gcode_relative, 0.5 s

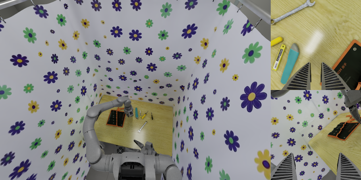R 169 31 184, 40 87 -30, 65 -50 -57, 119. L 516 65 61, 1 -5 -100, -46 89 -5, 29. Camera -62 -25 1293, 62 2 -79, 3 -100 -1

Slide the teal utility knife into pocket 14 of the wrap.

T2 G91 G1 X6.6 Y-67.6 Z-4.0 A4.9 B-4.0 C-17.3 S29.9
